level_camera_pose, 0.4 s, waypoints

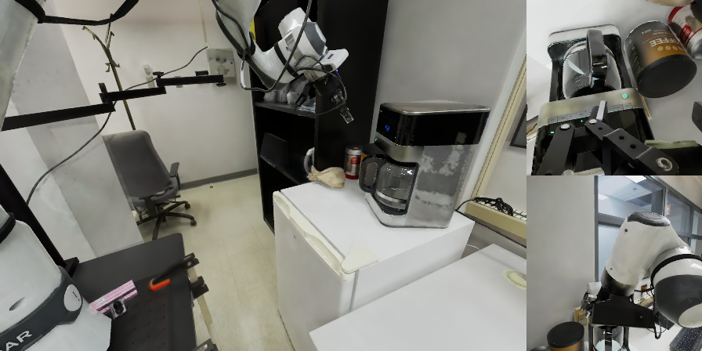R 275 135 722, 58 81 9, 14 -20 97, 87. Camera 463, -3 42 91, 100 7 0
R569534431558581509514480597087

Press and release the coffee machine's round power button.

R569534431558581508514480597087
